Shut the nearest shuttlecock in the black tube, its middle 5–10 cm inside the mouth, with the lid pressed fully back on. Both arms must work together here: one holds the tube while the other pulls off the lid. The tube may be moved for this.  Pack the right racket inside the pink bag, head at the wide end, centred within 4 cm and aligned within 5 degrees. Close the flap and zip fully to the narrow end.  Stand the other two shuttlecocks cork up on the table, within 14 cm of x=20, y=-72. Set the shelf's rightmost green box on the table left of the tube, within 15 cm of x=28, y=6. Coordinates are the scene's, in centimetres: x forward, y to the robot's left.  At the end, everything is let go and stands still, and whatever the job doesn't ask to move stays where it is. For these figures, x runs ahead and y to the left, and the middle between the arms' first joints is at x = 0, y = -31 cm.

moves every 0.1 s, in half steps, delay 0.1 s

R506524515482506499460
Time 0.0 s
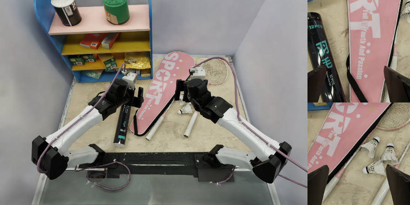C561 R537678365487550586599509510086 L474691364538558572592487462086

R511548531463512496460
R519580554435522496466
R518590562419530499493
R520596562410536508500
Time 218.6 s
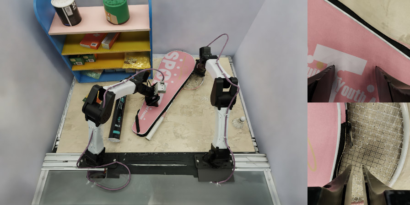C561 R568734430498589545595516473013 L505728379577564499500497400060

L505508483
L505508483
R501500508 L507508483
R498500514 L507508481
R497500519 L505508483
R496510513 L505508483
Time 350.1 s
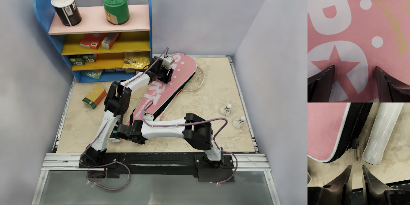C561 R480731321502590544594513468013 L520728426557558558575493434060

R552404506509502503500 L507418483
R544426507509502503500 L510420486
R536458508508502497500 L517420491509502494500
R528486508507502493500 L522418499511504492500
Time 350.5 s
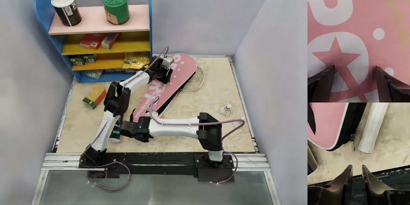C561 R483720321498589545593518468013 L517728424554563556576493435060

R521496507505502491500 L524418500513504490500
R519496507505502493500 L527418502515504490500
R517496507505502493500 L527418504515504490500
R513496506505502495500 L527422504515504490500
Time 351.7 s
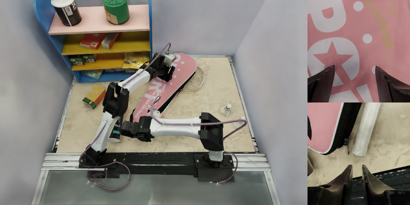C561 R486719322502588548593515467013 L521717423557558558575494434060

L496514503
L498520498
L497522496
L495522495494500503500
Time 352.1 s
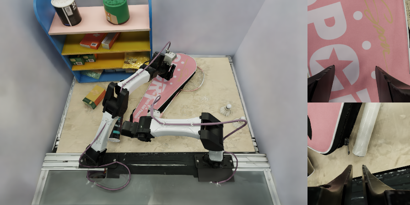C561 R486719322502588548593515467013 L521716424557557559574494433060

L495522495494500503500
L497520494
L495522495
L495520497
L495520497
L495518497
L495518497
L498518498
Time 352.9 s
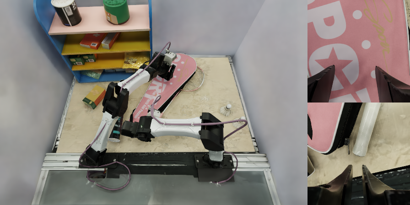C561 R486719322502588548593516467013 L521717423558557559574494433060

L498516498
L498514498
L498512500
L498510500
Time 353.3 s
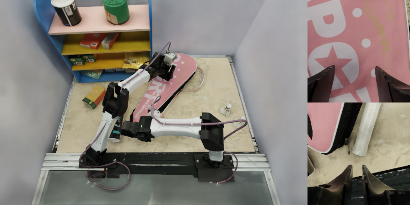C561 R486719322502588548593516467013 L521717423557558558574494433060

L498508500
hold
hold
hold
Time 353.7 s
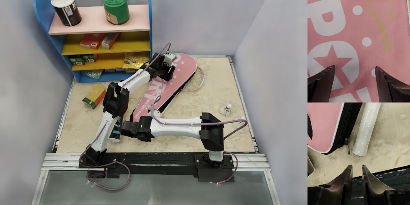C561 R486719322502588548593516467013 L521719423557559558574493433060

L482490478500498502500
L465482457501496504500
L465474459
L464420465514494500500
L462396466518492497500
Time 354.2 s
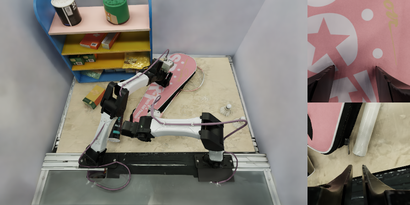C561 R486719322502588548593516467013 L516727415553566553575493434060

L450402453516492499500
L444402456518490499500
L443400462520488499500
L440404465520488499500
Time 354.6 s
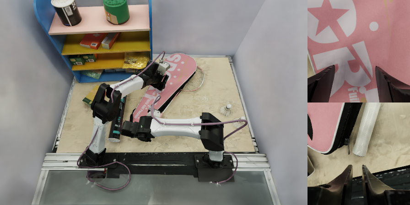C561 R486719322502588548593516467013 L507721404550568554576495436060

L432412468518486499526
L425418471516484499526
L421422476516482499519
R504500515496498499500 L418426479516482499500
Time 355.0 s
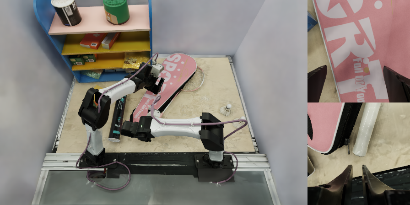C561 R486719322502588548593516467013 L497715398547568557579497439085

R509500531491494497500 L415430477514480500500
R513500543489492496500 L413434477512482500500
R516498550487490494500 L411438476510480500500
R511496547485486494500 L408442472508480501500
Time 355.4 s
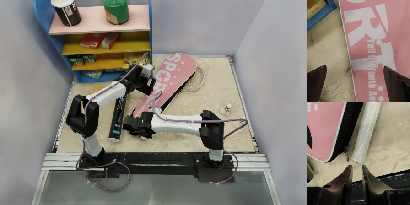C561 R488719327504589545593513466013 L485709393542567562584498445085

R507494541485484496500 L410450468506482501500
R503492542485484496500 L410452466504482501500
R497490545486484498500 L410454466504482501500
R497490545485484496500 L411458463504482501500
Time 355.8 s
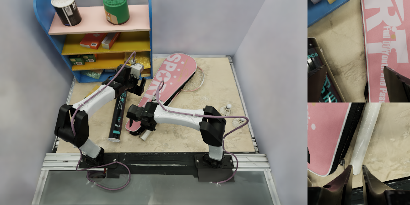C561 R492719334505592539594508468013 L471705389536566566588499453085

R499498547483482495500 L411460461505484503500
R505508544482482491500 L413462461503486504500
R511514541480482489500 L415462461503486504500
R508514539480482489500 L415464459503488504500
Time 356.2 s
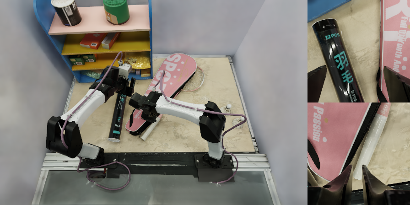C561 R493716343503594535595508471013 L457700384529566569593499462085

R504514540482484489500 L416468455501490504500
R502516538482484491500 L418468454501490504500
R493528530484486490500 L420470456501490504500
R483538521487488492500 L422472454499492504500
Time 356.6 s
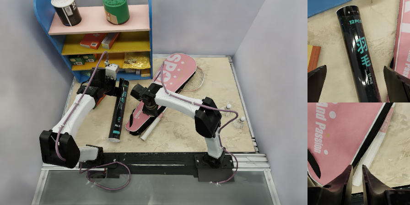C561 R494717350505596529597503474013 L443696379522566572596500471085

R479536509489490494500 L445480462
R477540506491492495500 L474486474
R476540504493492497500 L497490484
R477544506496494499500 L507490491502506502500
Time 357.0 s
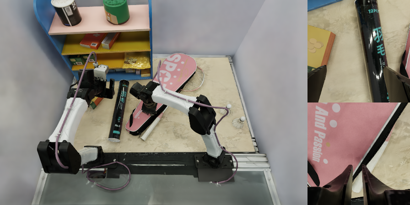C561 R493722353507596526597499476013 L433694375517567572597500477085

R481548505498494500500 L505488493504504501500
R482550503 L505486495
R486552500 L505486495504504501500
R489552498 L505486495
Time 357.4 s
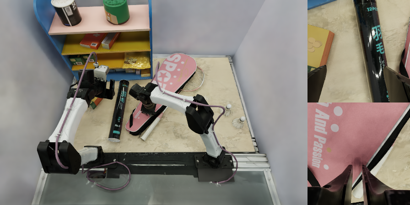C561 R492726353507596525597499476013 L433694375517568572597500476085

R488548500 L506490497
R488540500 L504494499
R491536497496496499500 L504496501
R493534495495496497500 L502498502
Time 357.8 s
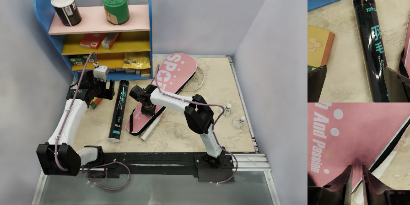C561 R491729354506596526597500476013 L433693374518567572597501475085

R495532495495496497500
R495524495493496497500
R495516495493496497500
R497508494495496497500
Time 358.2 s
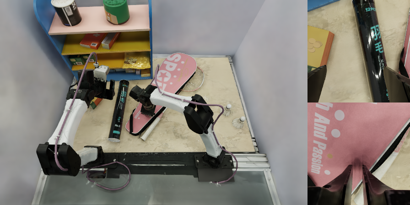C561 R491730354506596526597500477013 L434693374518567572597501475085

R495496495495496497500
R495488497
R493480497
R493470497
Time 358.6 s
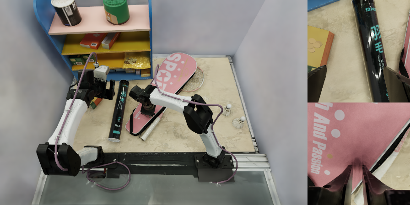C561 R491729354506596526597500477013 L434693374518567572597501475085

R495466497
R497464494
R499474494
R501478492
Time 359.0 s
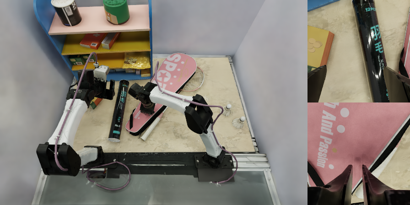C561 R490725354506596526597500477013 L434693374518567572597501475085

R499478494
R495474495
R495474497
R495476495
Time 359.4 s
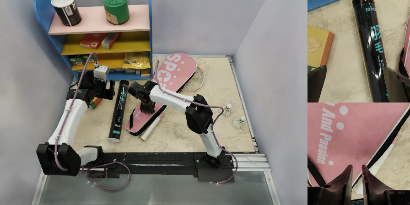C561 R491722354507597525597499477013 L434693374518567572597501475085

R497478494
R497482494
R495488495
R497492494
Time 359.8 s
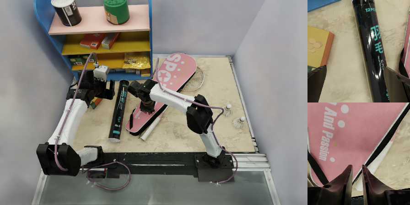C561 R491720354507597525597499477013 L434693374518567572597501475085

R495494497
R493494497
R493494497
R493494497
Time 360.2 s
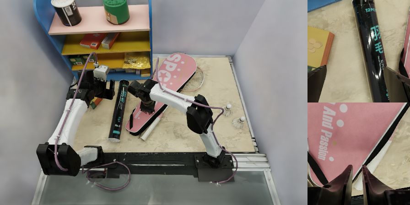C561 R491719354507597525597499477013 L434693374518567572597501475085

R497500496
R499504496
R499506496
R499504496
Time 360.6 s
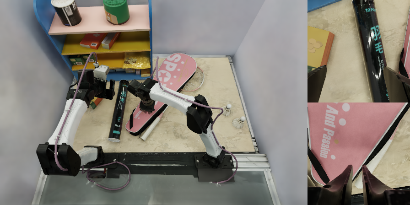C561 R491719354507597524598499478013 L434693374518567572597501475085

hold
hold
hold
hold
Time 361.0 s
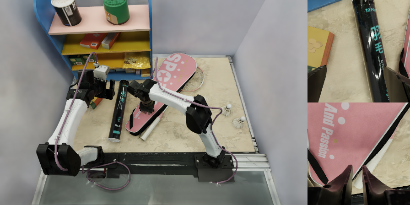C561 R490719353507597524598498479013 L434693374518567572597501475085

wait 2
R506506487503512506524
R514514472504524512524
R521520456506534515518
R515508453510542523500
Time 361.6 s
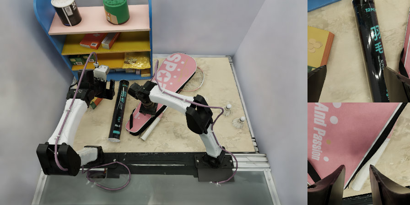C561 R493723350510597522597496475036 L434693374518567572597501475085

R496488474514534524500
R489488483514534526500
R492494487512534524500
R503506481509532519500
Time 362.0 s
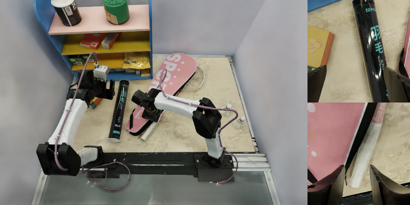C561 R495724344506597524593503463036 L434693374518567572597501475085

R504500485509528517500
R496494490509524517500
R497494494508522515500
R501496492508522513500
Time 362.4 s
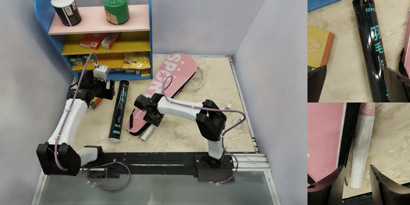C561 R496726340505597525588507453036 L434693374518567572597501475085

R505498491508520513500
R506498489508520513500
R505494493508518511500
R502492500507516509500
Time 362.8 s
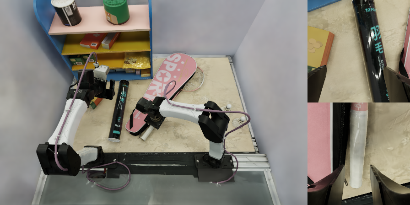C561 R497727337503597526584511447036 L434693374518567572597501475085

R501492504507512509500
R503494506507510507500
R505494505505508505500
R503490506505506505500
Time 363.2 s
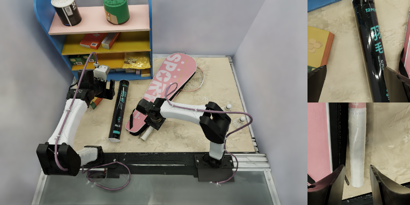C561 R497728337503597526583513445036 L434693374518567572597501475085

R503490506505506505500
R503492506505506503500
R505494503504504501500
R503500506
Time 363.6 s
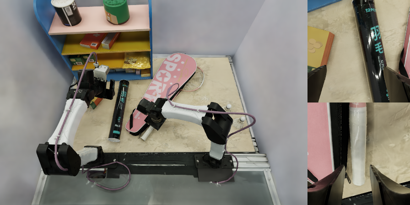C561 R497726337501596527581515444036 L434693374518567572597501475085

R505502503
R503502504
hold
hold
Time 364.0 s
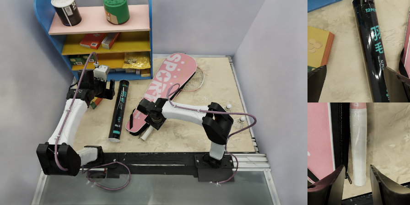C561 R497726338501596528581516443036 L434693374518567572597501475085

hold
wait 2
R498520500
R494536503
R494538503
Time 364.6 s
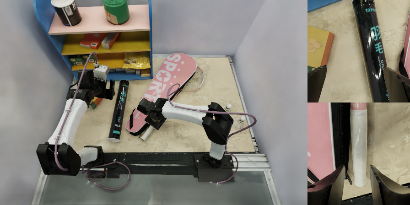C561 R497727338501596529581517443036 L434693374518567572597501475085

R496544503
R496546503
R498544500
R500542500
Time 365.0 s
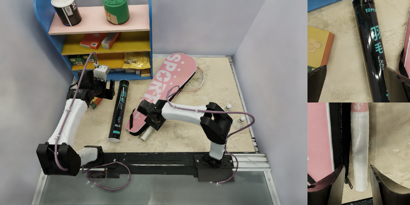C561 R496730339500596529581517443036 L434693374518567572597501475085

R500540500
R500538500
R502540500
R502540498
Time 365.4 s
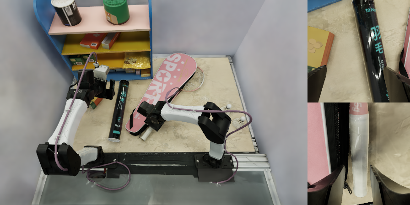C561 R496733339500595530580518443036 L434693374518567572597501475085

R504542497
R504536497
R502530498
R502524500
